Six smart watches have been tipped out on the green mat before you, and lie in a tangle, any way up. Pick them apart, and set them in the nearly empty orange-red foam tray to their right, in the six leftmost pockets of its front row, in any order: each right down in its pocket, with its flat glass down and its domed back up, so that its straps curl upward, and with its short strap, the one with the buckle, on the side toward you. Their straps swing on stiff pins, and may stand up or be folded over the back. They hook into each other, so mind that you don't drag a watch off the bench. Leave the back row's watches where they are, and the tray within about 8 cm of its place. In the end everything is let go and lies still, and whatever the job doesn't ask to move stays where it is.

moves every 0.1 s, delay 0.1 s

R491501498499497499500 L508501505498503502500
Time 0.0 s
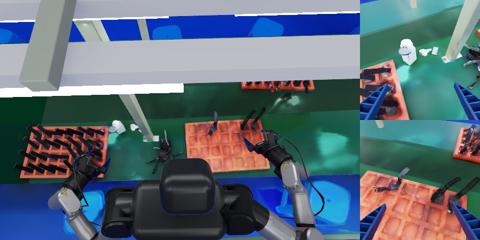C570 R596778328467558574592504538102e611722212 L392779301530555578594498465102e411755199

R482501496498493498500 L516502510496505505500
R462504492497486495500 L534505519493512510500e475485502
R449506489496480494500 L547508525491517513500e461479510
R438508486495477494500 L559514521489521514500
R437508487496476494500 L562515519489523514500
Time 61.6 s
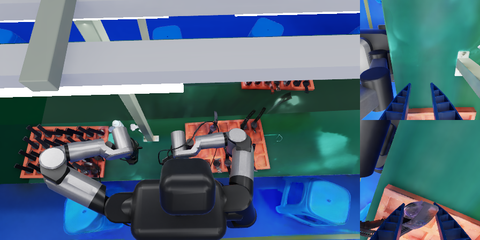C570 R503813299504600492468509594044e561731304 L437791301500600500495500600030e385690275

R526507494498547489490
R526509493499548488490e507496500
R527511493500547487490
R525512494501544487490
R524513492501543487490
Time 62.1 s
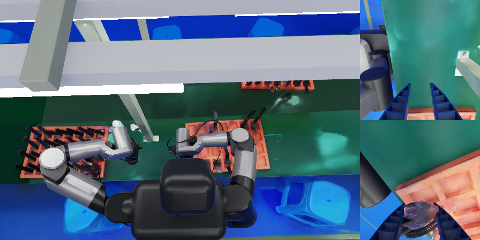C570 R514817296513598484547508588044e564730304 L437791301500600500495500600030e385690275

R518511494501531490490e505497500
R513508496500520494490e503492503
R507503500501509497490
R504500502
hold
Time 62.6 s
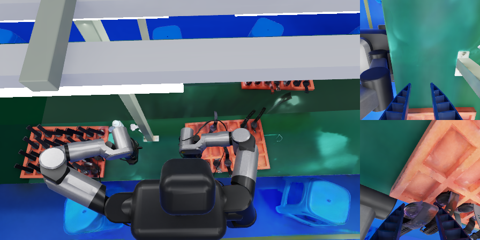C570 R520821294518596479579499561044e566730304 L437791301500600500495500600030e385690275

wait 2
R501504501
R501508501
R501515499498501500490
R501519498e490496504
R501519499e488492506
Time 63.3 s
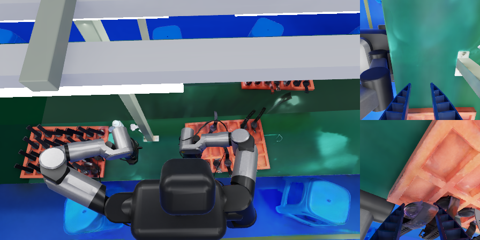C570 R520826293517596477580501560044e565731303 L437791301500600500495500600030e385690275

R503515503
R501510501
R500506499
R499503499e492492504
R499502499e491489506
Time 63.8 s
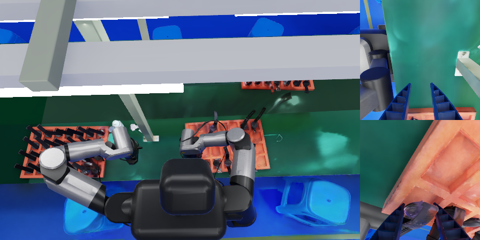C570 R521831294518596477580500561044e563729305 L437791301500600500495500600030e385690275

R501500503500499499514
R501500501500500499513
R500500500500500500512
hold
R500495500e498492503
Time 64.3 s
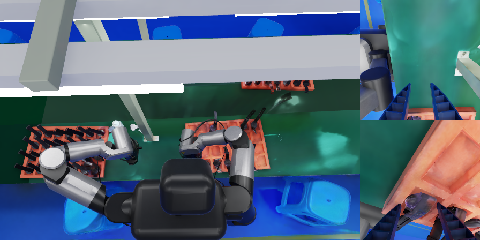C570 R521831294518596477579500561056e561726306 L437791301500600500495500600030e385690275

R500491500e498488504
R500478502
R500467501
R499453502
R499445502
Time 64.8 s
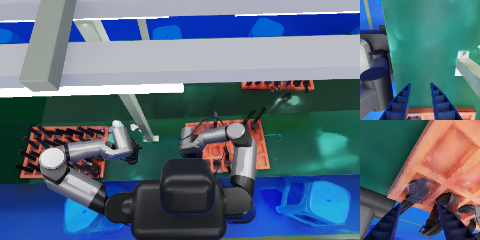C570 R521820293518595476579500561056e562718308 L437791301500600500495500600030e385690275

R499443503e506453505
R499444503e504451502
R500458505
R499472504
R500487501
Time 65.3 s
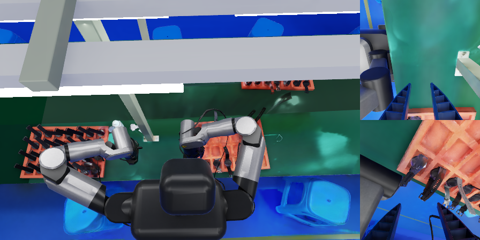C570 R521796294518596477579500561056e565701309 L437791301500600500495500600030e385690275

R500495501e497489500
Re497492500
hold
hold
hold
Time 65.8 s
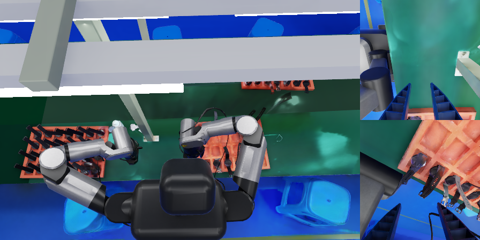C570 R521794294518596477579500561056e565697309 L437791301500600500495500600030e385690275

hold
hold
hold
hold
hold
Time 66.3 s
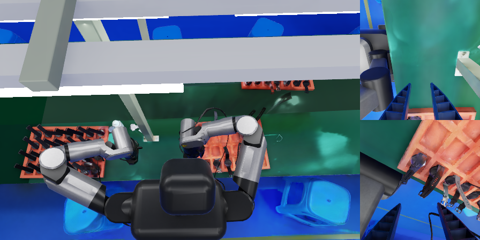C570 R521794294518596477579500561056e565697309 L437791301500600500495500600030e385690275

hold
hold
hold
hold
hold
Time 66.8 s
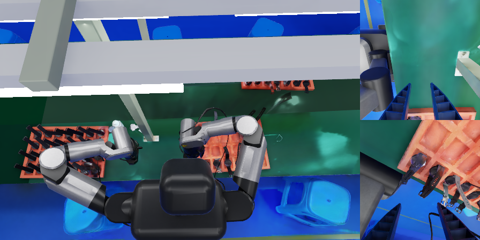C570 R521794294518596477579500561056e565697309 L437791301500600500495500600030e385690275

done
